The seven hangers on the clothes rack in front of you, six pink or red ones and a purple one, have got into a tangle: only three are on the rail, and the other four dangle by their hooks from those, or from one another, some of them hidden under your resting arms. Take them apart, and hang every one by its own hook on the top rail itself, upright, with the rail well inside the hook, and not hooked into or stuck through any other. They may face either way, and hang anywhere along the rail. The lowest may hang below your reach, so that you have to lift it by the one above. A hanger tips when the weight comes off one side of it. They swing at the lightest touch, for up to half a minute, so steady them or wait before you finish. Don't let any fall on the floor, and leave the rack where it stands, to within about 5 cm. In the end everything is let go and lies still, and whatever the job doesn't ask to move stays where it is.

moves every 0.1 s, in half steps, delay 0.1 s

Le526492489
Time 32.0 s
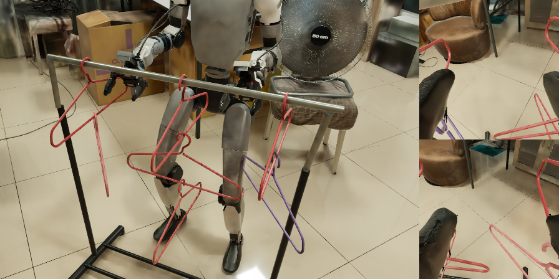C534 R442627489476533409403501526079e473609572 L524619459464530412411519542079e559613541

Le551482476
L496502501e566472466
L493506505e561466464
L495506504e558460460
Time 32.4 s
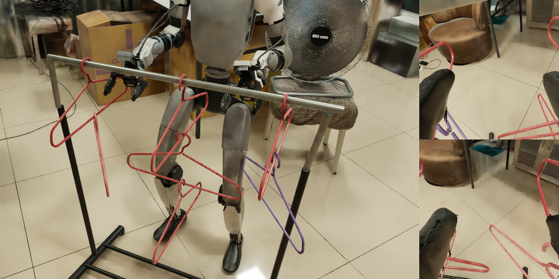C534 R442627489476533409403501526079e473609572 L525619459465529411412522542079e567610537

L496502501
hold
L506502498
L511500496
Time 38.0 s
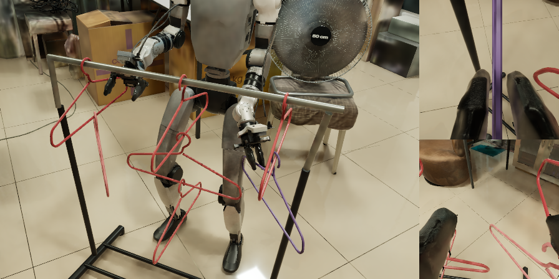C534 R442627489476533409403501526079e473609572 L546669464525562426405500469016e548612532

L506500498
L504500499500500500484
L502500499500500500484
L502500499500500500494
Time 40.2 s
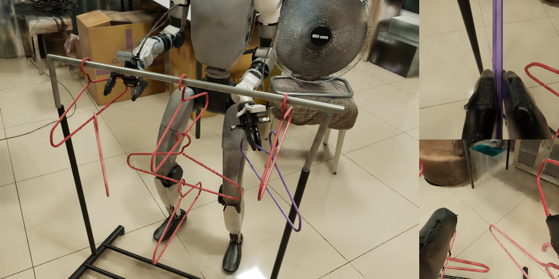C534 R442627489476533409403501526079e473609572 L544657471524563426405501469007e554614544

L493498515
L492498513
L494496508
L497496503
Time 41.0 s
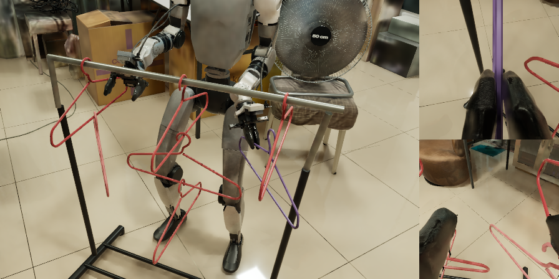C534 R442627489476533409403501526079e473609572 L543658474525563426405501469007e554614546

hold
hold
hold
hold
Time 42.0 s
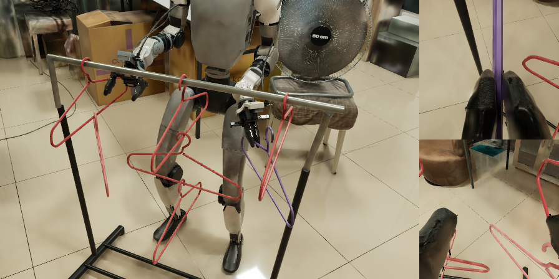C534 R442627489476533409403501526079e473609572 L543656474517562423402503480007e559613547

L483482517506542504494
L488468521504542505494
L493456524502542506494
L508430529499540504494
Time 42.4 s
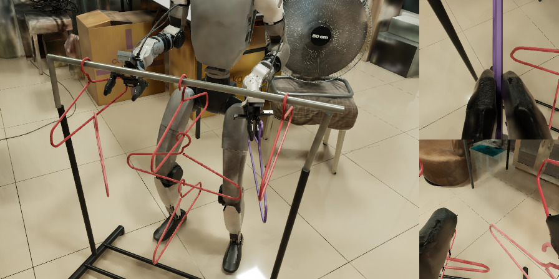C534 R442627489476533409403501526079e473609572 L542652477500563422400503502007e567610549

L520410533498536505494
L532392525498528505494
L537384515498522507494
L531384491498520507494
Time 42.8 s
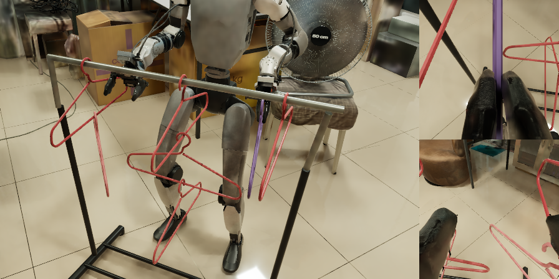C534 R442627489476533409403501526079e473609572 L548635483482563424403503525007e582599552

L524386472498520505494
L515408463499516504494
L511428464503512501494
L508458476503506501494
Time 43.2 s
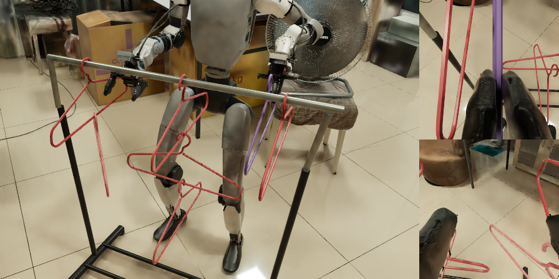C534 R442627489476533409403501526079e473609572 L550619478473562426407502536007e590591548

L511482488
L511494494
L509494495
L510494492
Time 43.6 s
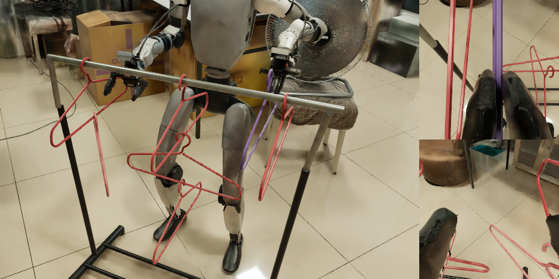C534 R442627489476533409403501526079e473609572 L550617478472563428407501537007e591589545

L510494492
L507496495
L503496497
hold
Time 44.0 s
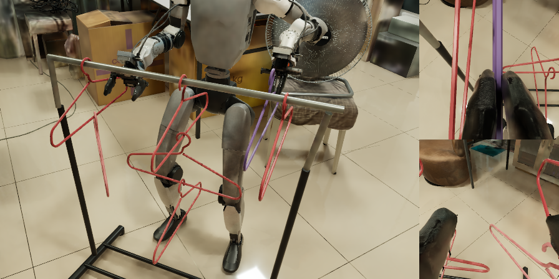C534 R442627489476533409403501526079e473609572 L551617477472563427407501536007e591589545

hold
hold
hold
L494500489
L489500481502498499494
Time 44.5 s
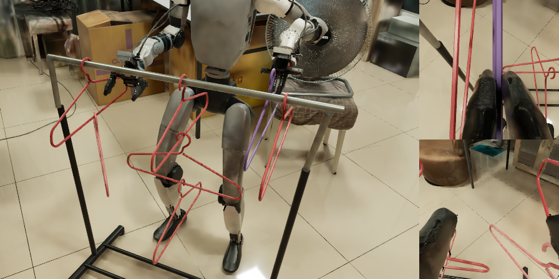C534 R442627489476533409403501526079e473609572 L551616476472562427407501536007e591589544

L488506477
L488512483506500498494
L493514486
L493512487
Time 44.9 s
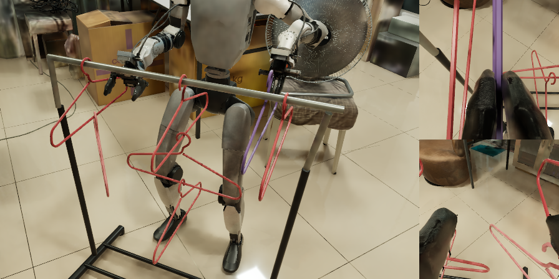C534 R442627489476533409403501526079e473609572 L549616472472563427407501536007e590590539

L496514489
L495514487
L497514486
L497514484
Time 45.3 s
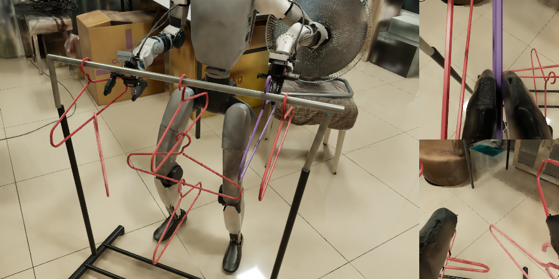C534 R442627489476533409403501526079e473609572 L548619470472564429407500536007e589591537

L497516486
L497516486
L499516490
L499516492
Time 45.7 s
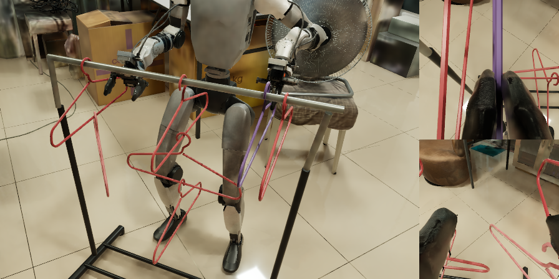C534 R442627489476533409403501526079e473609572 L548622468473565429407500536007e588592536

L499516492
L499514492
L499514492
L500508494
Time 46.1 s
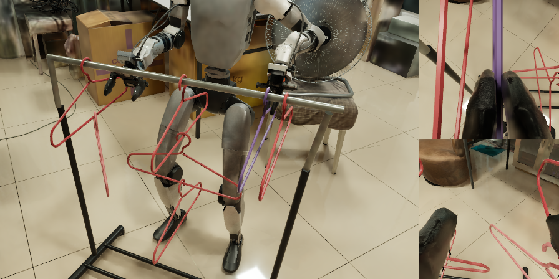C534 R442627489476533409403501526079e473609572 L548625468473565429407500536007e587593536

L499502496
hold
hold
hold
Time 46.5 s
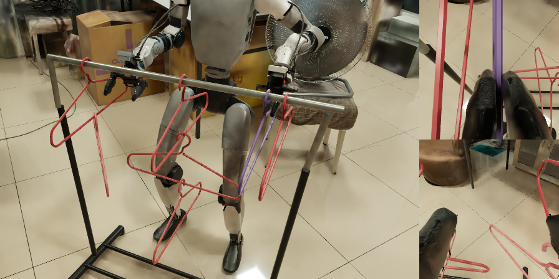C534 R442627489476533409403501526079e473609572 L548625467473565429407500536007e587593536

hold
hold
hold
hold
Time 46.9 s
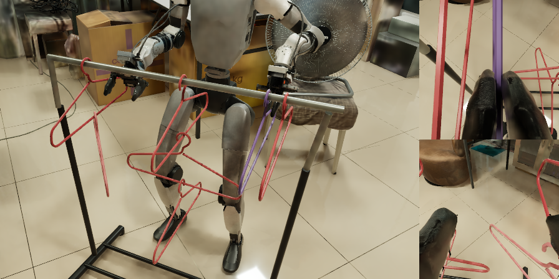C534 R442627489476533409403501526079e472609572 L548625467473564428407501536007e587593536

Re474492511
Re448482520
Re430472523
R513502495498498494500e431464514
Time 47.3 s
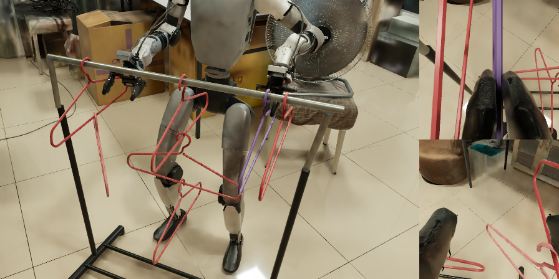C534 R442627489476533409403499525079e466606574 L548625467473564428407501536007e587593536

R506502500e426456507
R494508506
R489512510506506498500
R484510510504508499500
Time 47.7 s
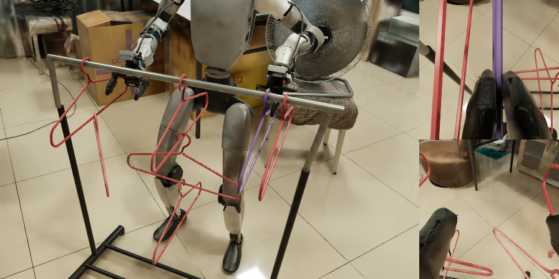C534 R444627488479532408403501523079e459602575 L548625467473564428407501536007e587593536

R480504509503506503500
R487500505
R491500503
R494500502
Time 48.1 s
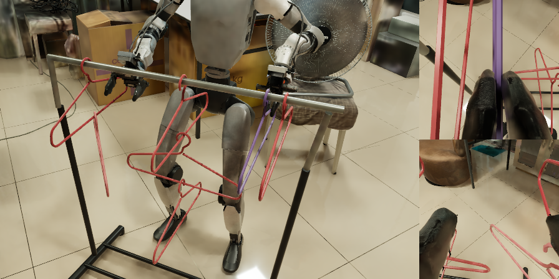C534 R443627489476533409403500525079e457601575 L548625467473564428407501536007e587593536

hold
hold
hold
hold
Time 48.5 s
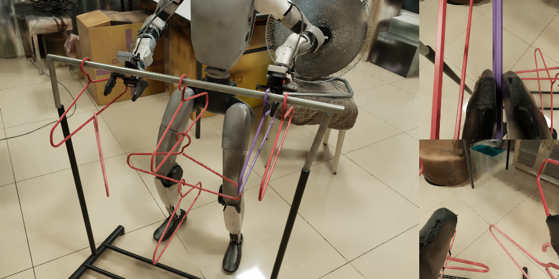C534 R442627489476533409403500526079e457601576 L548625467473564428407501536007e587593536

L500500500500500500514
L500500500500500500508
L500500500500500500505
hold
hold
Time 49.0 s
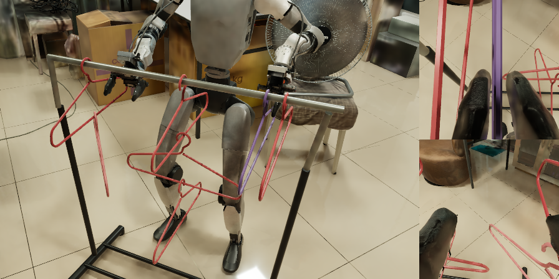C534 R442627489476533409403500526079e457601576 L548625467473564428407501536015e587593536

hold
R517498500500498494460 L507488519498502505500
R536494500498496488460 L513476538493506509500
R564492501497492480461 L519468546484510514500
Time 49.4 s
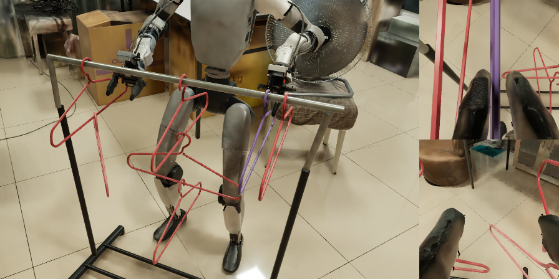C534 R444626489477533408403502525047e457601576 L549625471471564429407499537015e588592540

R582492503499490473480 L515460541477512519500
R569494503498492477492 L511466526478510516500
R570494505500492477500 L509470520479510514512
R577494507500490475500 L511478524481512513512
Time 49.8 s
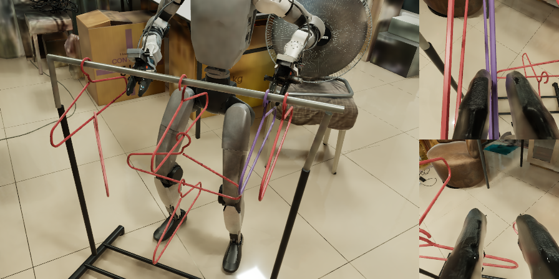C534 R455625489485534407403515521027e460603577 L551620477460552424410494543019e590589553

R580492506501490472500 L512488528483510512508
R583490507501490472500 L511488519484508510500
R588490509502488470500 L510494518490506508500
R582492509503490473500 L510498516494506506500
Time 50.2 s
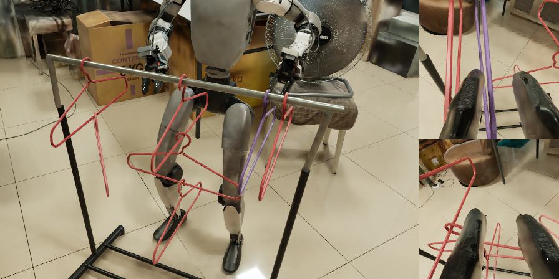C534 R468623490495535406406531516027e463605578 L552617481452541422413491549026e589589559

R584494511505490473500 L508500510
R587494512507490472500 L506502506
R583496513507490472500 L506506504
R574500512511490477500 L506506504
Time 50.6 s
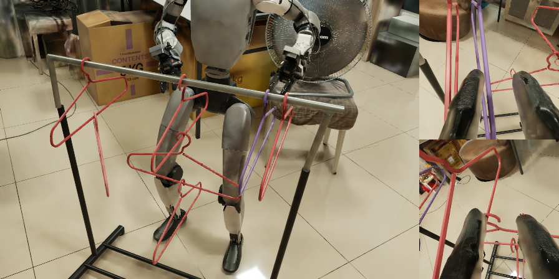C534 R481621491505537407411544513027e466607577 L553616482450538422414491551026e589588561

R563504512510490481500 L506506504
R556506510512490485500 L506506504
R549504508509492488500 L506506504
R542502506507494489500 L503504503
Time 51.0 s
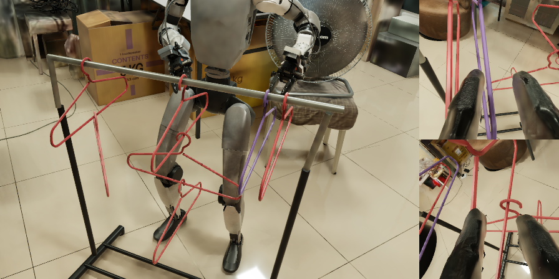C534 R489622492511542410415551513027e469608576 L553617482451539422414491550026e589588561

R538502506506494492500
R534502507506494494500
R532502508506494494500
R532502506506494494500
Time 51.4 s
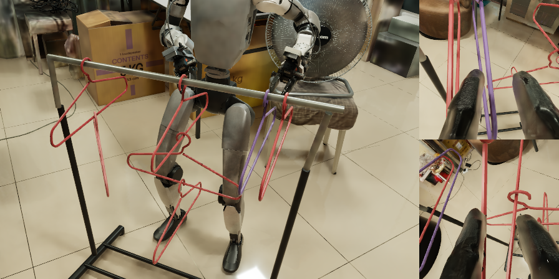C534 R492622492513544411416553514027e471608575 L554617482451539422414491550026e589588562

R534502505504494492500
R527502505504494494500
R521502505503496497500
R517502505
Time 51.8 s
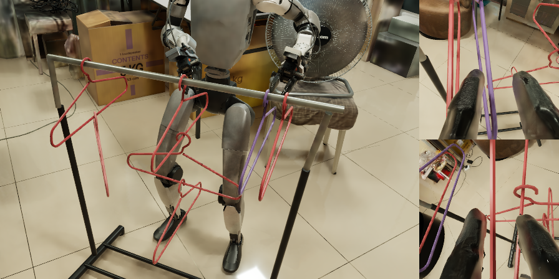C534 R494622493515546412417554514027e472609575 L554617482451539422414491550026e589588562

R516500503
R516500503
R514498504
R510500503
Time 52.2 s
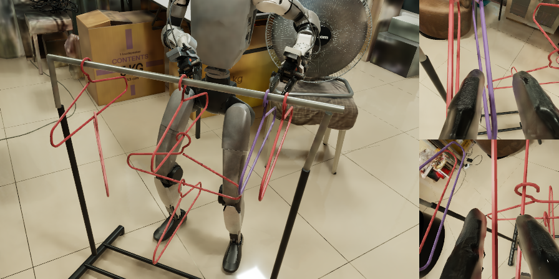C534 R495622493515546413417554514027e472609575 L554617482451539422414491550026e589588562

R507500502
R505500502
R503502501
hold
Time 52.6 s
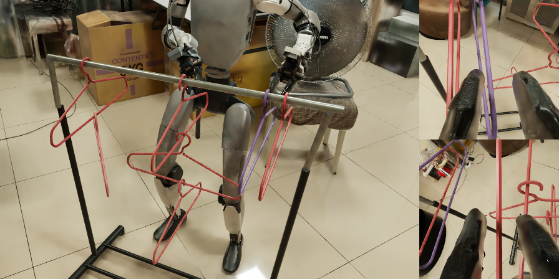C534 R496622493517546413417555513027e472609574 L554617482451539422414491550026e589588562

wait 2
R502508487
R503516473499500498500
R504520463
R501520461
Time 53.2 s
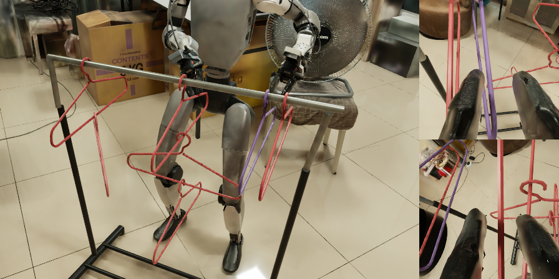C534 R497624490518546413418556513027e473609572 L553617482451539422414491550026e589588562

R500514475498500501487
R498506488498500501487
R496500495498500501493
R497498497
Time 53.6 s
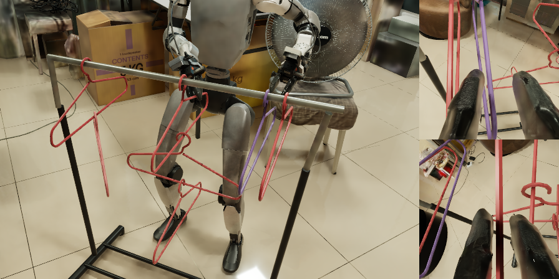C534 R498627487518546413418556513015e474609570 L553617482451539422414491550026e589588562

R497496497
R497496497
R497496497498500501485
R497498499498500501485
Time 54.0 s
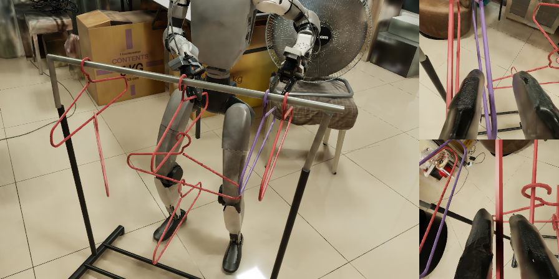C534 R498626487518546413418556513006e474609569 L553617482451539422414491550026e589588562

R497498499500502500494
R497500499500502500494
R499500498500502500494
R500494500 L484502497496506499500
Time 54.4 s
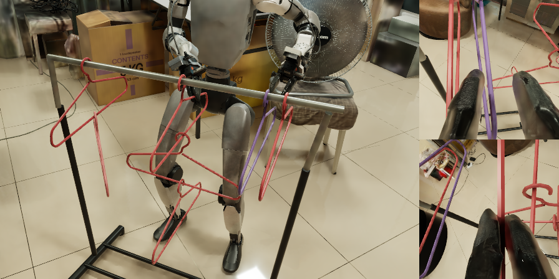C534 R497626487518545413418556513006e474609569 L553617482451539422414491550026e588589561

R500490500 L466504495492510501500
R500490500500496500494 L441510489487518498500
R501492502499494498494 L426514488484524497500
R501496502499494498494 L442516493488520496500
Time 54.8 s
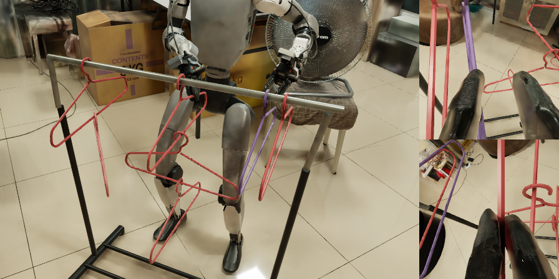C534 R496626487517546413417555513006e473609569 L545618481444534425419494558026e587592558

R503494501499492498494 L440520493490520495500
R501494502499490498494 L431522490490522495500
R499494503499490496494 L424522489487524494500
R497494503497488497494 L425532492491526493500
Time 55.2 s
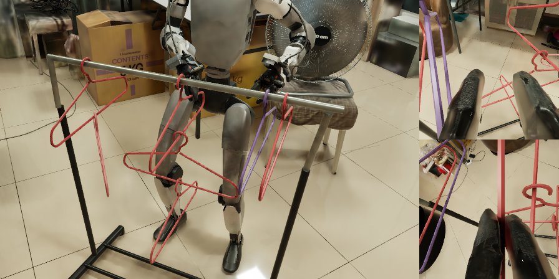C534 R495626487520547414417554510006e471608569 L534621478435530430426500568026e584598551

R496494501497484497494 L425536491490526491500
R494494502499484498494 L426538490493526492500
R492496503501482496494 L428544489497524491500
R491496503501482496494 L428546487497524491500
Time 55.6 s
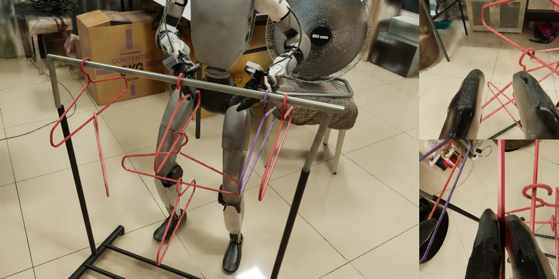C534 R494625488528546416416555502006e467606569 L521627476427530439437506578026e578603543

R489496504499482496494 L430546487499524492500
R491494503499482496494 L432550488501528491500
R490494501499482496494 L436550487503528490500
R490494501501482496494 L443548488503526490500
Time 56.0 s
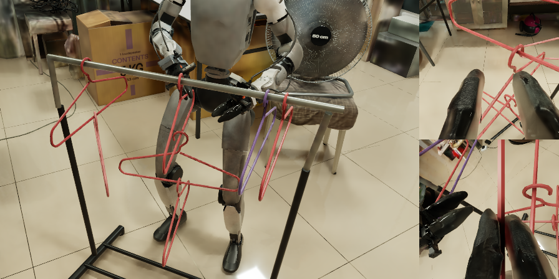C534 R492626489536546419417555494006e463604569 L510634473421533449448508585026e572607535

R492496501501488496494 L462534494502518493500
R492496501501490496494 L469526496502518493500
R491494499499490496494 L468520494501518496500
R489492498499490498494 L467518490501518496500
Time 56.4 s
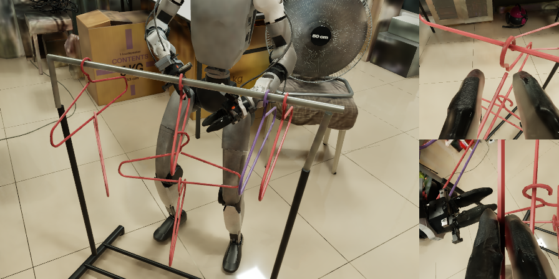C534 R491626489543546423418555487006e459602568 L503641472416537460460507591026e565608528

R489492498499492496494 L472518493501516496500
R493492498499496496494 L482508496501510496500
R492492496499496496494 L482504496499510498500
R490492497499494498494 L481502494499510498500
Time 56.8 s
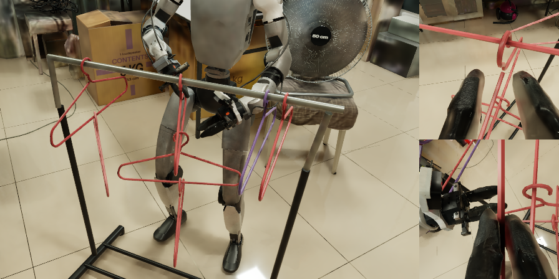C534 R490626489547546425419556484006e457601567 L500645472415540466465506594026e561607524

R489492498499494498494 L480504492499510498500
R490492497499494498494 L483500493499508498500
R492492496499494496494 L485496495497506499500
R490492497499496496494 L488492496
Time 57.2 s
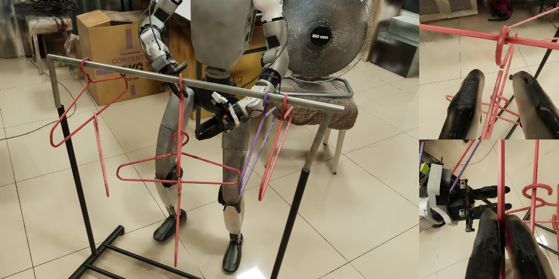C534 R489626489550546427419556480006e456600566 L499647472415542470469505595026e559607522

R493498498 L488488496
R495502498 L489486493
R494500496 L489486493
R494498496 L492488494
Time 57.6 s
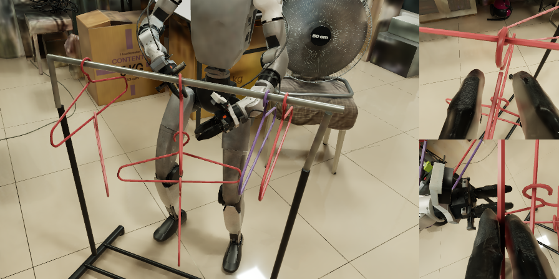C534 R489626490552545427420557479006e456599566 L498646471414542470470506595026e558607522

R494498496 L495494498
R494498496 L497496499
R494498496
R495498498
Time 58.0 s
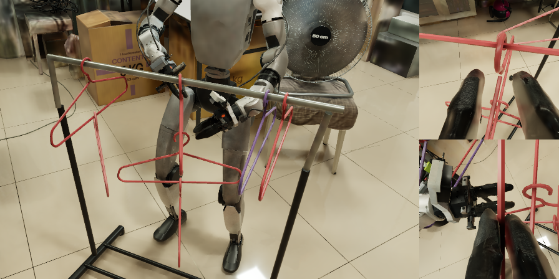C534 R489626489552545427420557479006e456599566 L498646471414541470470506595026e558607521

R495498498
R495498498
R495498498
R496498499
hold
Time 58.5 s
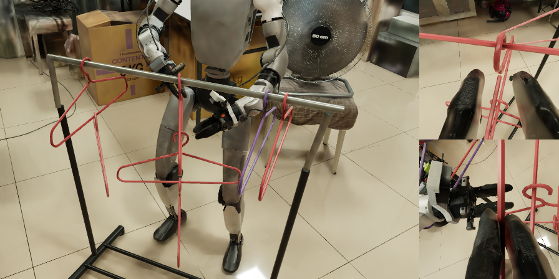C534 R488626489551545427420557479006e456599566 L498646471414541470470506595026e558607521

hold
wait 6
L485506495501502497500
L469510490503504497500
L462520488504504494500
